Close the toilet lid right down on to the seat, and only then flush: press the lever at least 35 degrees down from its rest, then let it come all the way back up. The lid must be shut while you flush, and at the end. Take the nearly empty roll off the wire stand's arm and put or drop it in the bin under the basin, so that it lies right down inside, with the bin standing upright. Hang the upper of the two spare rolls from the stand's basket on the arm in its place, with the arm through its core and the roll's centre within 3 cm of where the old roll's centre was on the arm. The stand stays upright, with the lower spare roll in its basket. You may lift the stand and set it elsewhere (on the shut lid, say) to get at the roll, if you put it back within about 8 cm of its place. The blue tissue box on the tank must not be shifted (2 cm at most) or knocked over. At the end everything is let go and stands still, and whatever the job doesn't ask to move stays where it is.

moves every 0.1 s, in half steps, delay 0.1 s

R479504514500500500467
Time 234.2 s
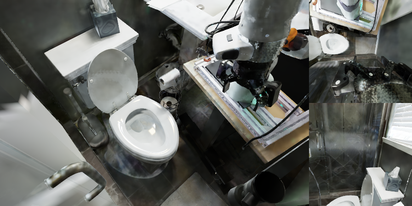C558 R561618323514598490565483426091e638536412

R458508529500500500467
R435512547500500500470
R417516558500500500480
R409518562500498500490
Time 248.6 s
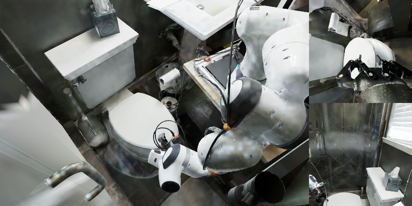C558 R519756351499561579550569447059e569608307

R498548506511492518500
R497552508511492518500
R494554508510492517500
R491548508510492517500e512562511
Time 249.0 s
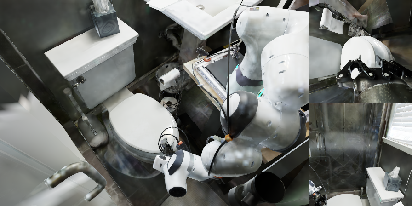C558 R522768350494560580548571449059e572619308

R488542509508492516500e505554514
R490524503509492514500
R491510496508494513500
R492500487509496512500
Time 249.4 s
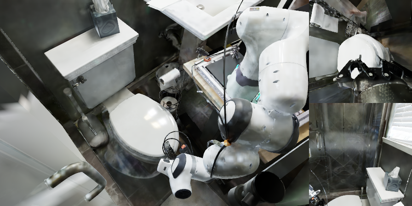C558 R525777349491560579547573450059e574627309

R496490482507496510500
R495484484509496512500e494494501
R494480488509496512500e490490500
R494478491508498509500
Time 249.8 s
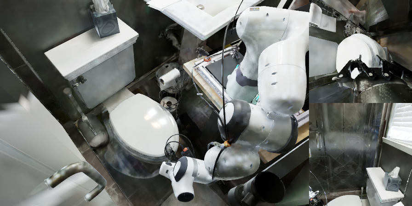C558 R527779346489560580547573451059e574628310

R494478491507498508500
R493476492507500508500
R492474494508500509500
R490474497508498509500
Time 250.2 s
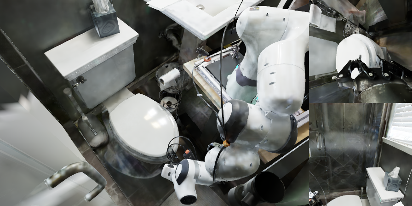C558 R529779344490560580547573451059e574628310

R486474502508498509500e488484499
R484474505507498510500e487484500
R482474507506498509500
R482472507507500508500
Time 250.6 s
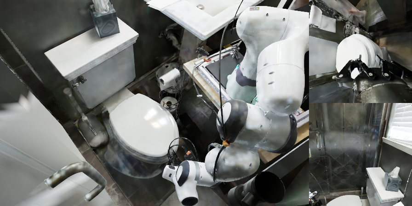C558 R529779344488559580547574452059e573628310

R486474502505500506500
R493480500
R498488499
R503494502
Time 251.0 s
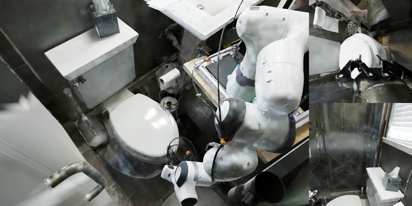C558 R527776344487557581544577454059e572627310

R506498505
R505498506
R502500504
hold
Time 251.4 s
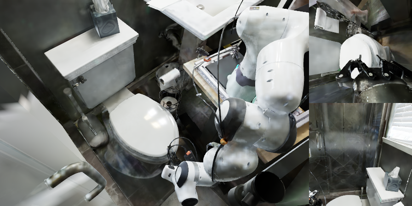C558 R527776344487556582544577454059e572627310

hold
hold
R499474492498500499460
R500450487498500499460
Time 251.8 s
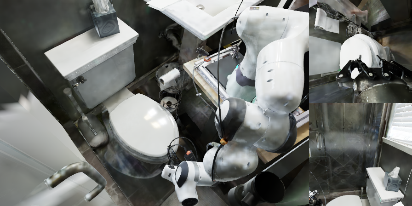C558 R527776344487556582544577454057e572626310

R488410489499498502460
R477378490499494502460
R457384508499492504464
R441404526498488506474
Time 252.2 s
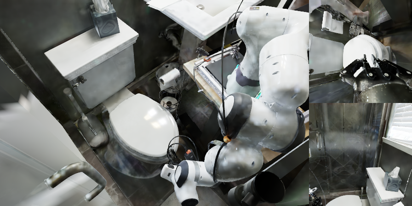C558 R525765343486556582543578454021e572617308

R430428540498488506484
R445458537498488503494e497464498
R441470539498488503500e494478501
R435476537498486503500
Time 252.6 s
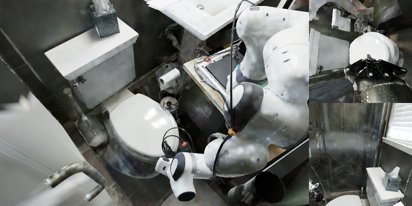C558 R516753348481555581543579457000e571607307

R423474540496486505500
R434480531496490505500
R433478530496490505500
R428476529496488505500
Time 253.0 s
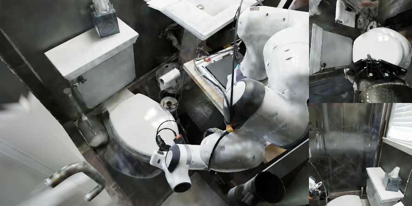C558 R507750355475554580542581459000e570606307

R418472533495488506500
R432476527495490504500
R430474527495490504500
R425474527495488504500
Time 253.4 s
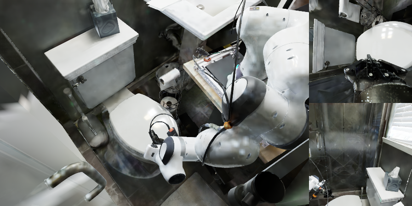C558 R497746360470554579541582460000e568605308

R416468529496488505500
R429476522498490503500
R427476521496490502500
R422476521496488502500
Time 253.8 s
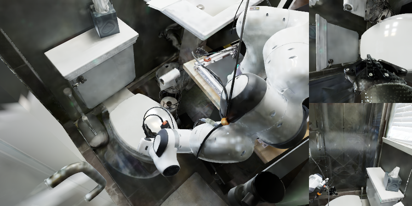C558 R488741366466553578540583461000e566604308

R411470526496486502500
R424476521497488500500
R422476521499488502500
R417474521499488502500
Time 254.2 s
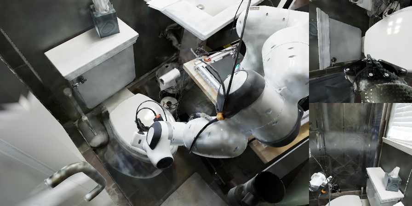C558 R478736371463553576539584461000e564603310

R407470521499486502500e471506516
R419478515499488502500
R416476515499488502500
R410474513497488500500
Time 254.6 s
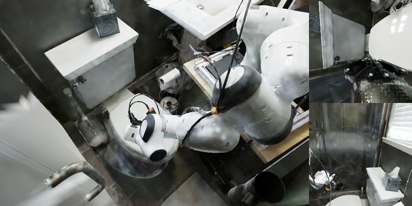C558 R470731375460552576538584462000e561603311

R399468512498486503500
R411476506497488500500
R408474506499488502500
R405474507499488502500
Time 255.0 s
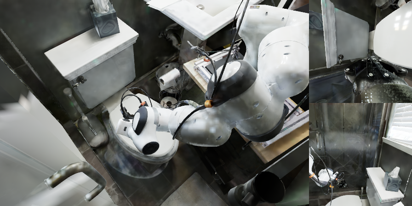C558 R460726380458551574537585462000e557602314

R395468507499486502500
R410476503500486500500
R408474503500486500500
R405470504500486500500
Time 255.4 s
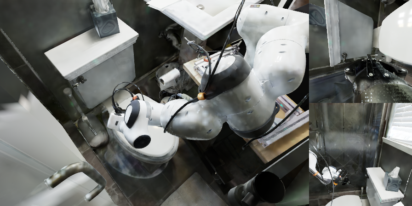C558 R450721384455551574536585463000e552601317

R394464505499486502500
R408472499500486500500
R404472501500486500500
R403470500500486500500
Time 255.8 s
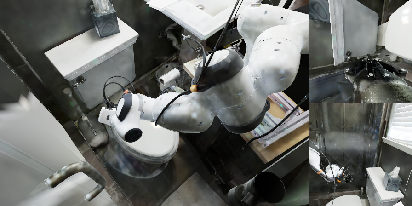C558 R441715388453550573536586464000e548601320

R393464503499484502500
R408470496500486500500
R406470499500486500500e460500540
R403468500500484500500e458498543
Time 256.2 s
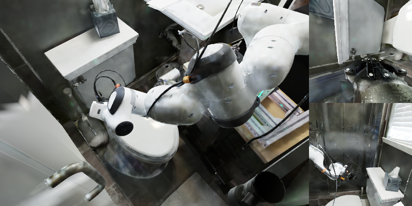C558 R431710391451549572535587465000e543600325

R394460501499484502500
R410464497497486500500
R408464496497486500500
R404462495498486499500
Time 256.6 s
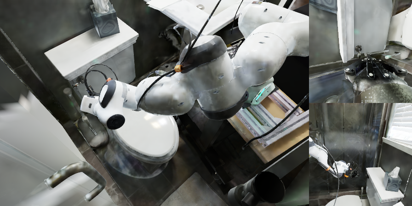C558 R422706395449548571534587465000e539600330

R395458497500486500500
R412466491500486500500
R412476507500488500500
R413484520500488500500
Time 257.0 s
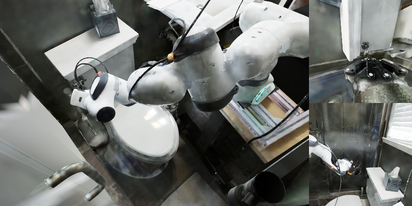C558 R411700399447548570534587465000e534599337

R421492516501488498500
R424510525500488497500
R430528527500488497500
R442534511500488497500
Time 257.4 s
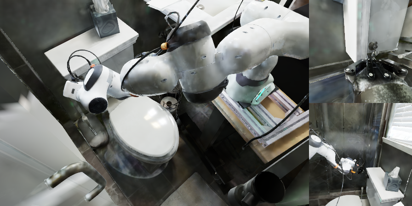C558 R404697406447548570533588465000e530600343

R454548495500486497500
R461560479501486498500
R467552468501486498500
R469554464501488498500
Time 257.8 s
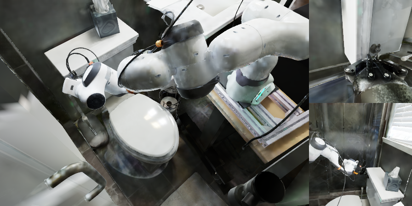C558 R401702412446548569535587466000e527604348

R472552467500490500500
R473548470497492500500
R473538472499492502500e492532524
R478538473499494502500
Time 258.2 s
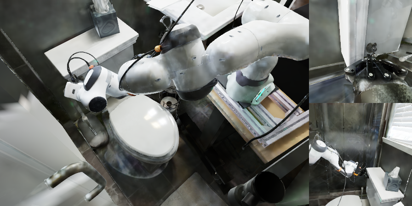C558 R401706411446549568536587467000e526608350

R479536474499494502500
R479536474
R481536476502494501500
R481540476502494501500
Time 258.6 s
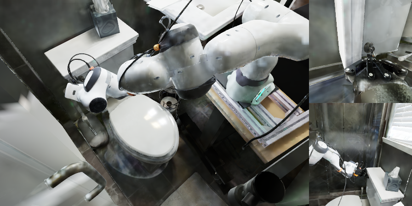C558 R400709410446549568536587466000e526609351

R481538476502494501500
R481532476502494501500e494528521
R481528476500494500500e494524521
R481524476499494502500
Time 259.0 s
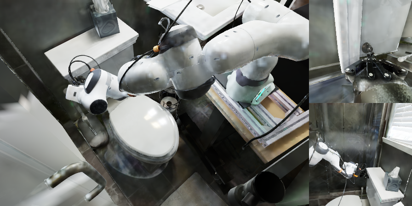C558 R400711411445548568536587467000e526610352

R481520476499494502500
R484518475499494502500
R485518476
R488514483
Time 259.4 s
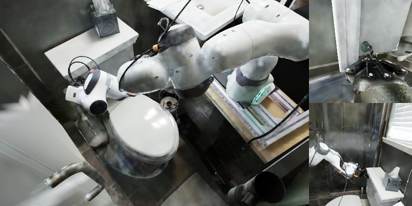C558 R399712409444549567536587466000e525611353

R490508490
R495502496
hold
R499494502
